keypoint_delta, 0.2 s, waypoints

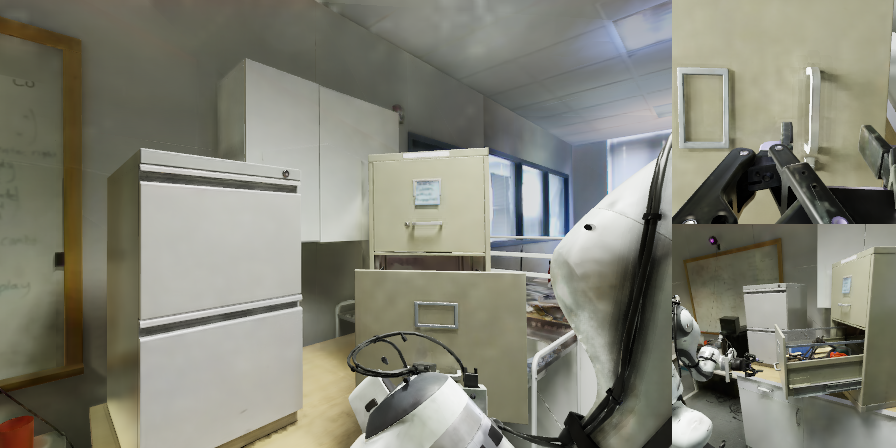R 176 299 601, 47 8 88, -3 100 -8, 54. Camera 525, 0 -1 100, 100 1 0

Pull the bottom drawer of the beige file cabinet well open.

R498502501499504500501495500
